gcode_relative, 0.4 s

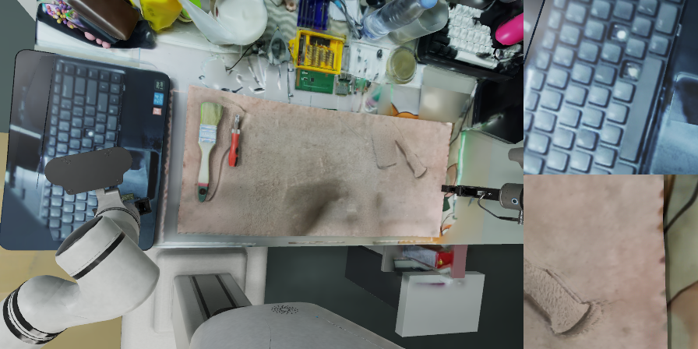R 245 -535 20, 0 10 -99, -1 -99 -10, 20. L 185 239 37, 0 0 -100, 25 -97 0, 36. Camera 288 210 712, -5 -32 -95, 7 -95 32

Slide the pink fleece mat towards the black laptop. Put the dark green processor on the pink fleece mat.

T1 G91 G1 X1.0 Y-0.3 Z13.5 A0.0 B0.0 C0.0 S22.5
T2 G91 G1 X0.2 Y-2.6 Z12.2 A-0.1 B0.0 C-0.1 S23.6
